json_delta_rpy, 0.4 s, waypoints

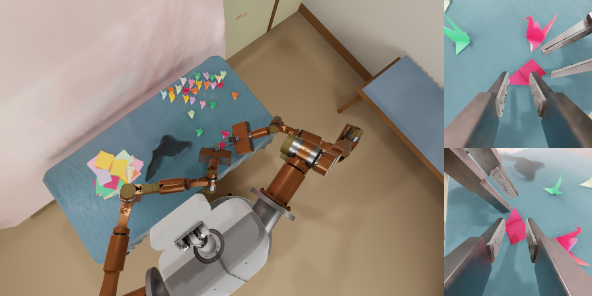R 283 -293 50, 39 71 -58, 88 -48 0, 22. L 293 -243 51, 41 -40 -82, -70 -72 0, 21. Camera 89 -111 1269, 15 -12 -98, -61 -79 0

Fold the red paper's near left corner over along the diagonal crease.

{"right": {"position": {"x": -16.9, "y": -30.2, "z": 35.9}, "rotation": {"roll": -0.3, "pitch": 0.5, "yaw": 0.0}, "grip": 1.00}, "left": {"position": {"x": -24.4, "y": 22.9, "z": 36.6}, "rotation": {"roll": 0.1, "pitch": 0.0, "yaw": 0.0}, "grip": 1.00}}
